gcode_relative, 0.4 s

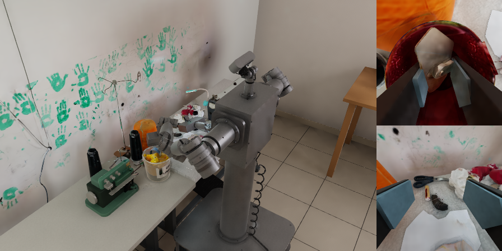R 526 -196 128, 90 -22 -37, -24 -97 -1, 67. L 536 21 66, 32 -23 -92, -58 -81 1, 27. Camera -546 1206 1314, 49 -67 -56, -81 -59 0

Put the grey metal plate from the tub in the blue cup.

T1 G91 G1 X0.0 Y0.0 Z0.0 A0.0 B0.0 C0.0 S67.3
T2 G91 G1 X-1.8 Y-0.3 Z-2.3 A0.2 B0.0 C-0.1 S18.7
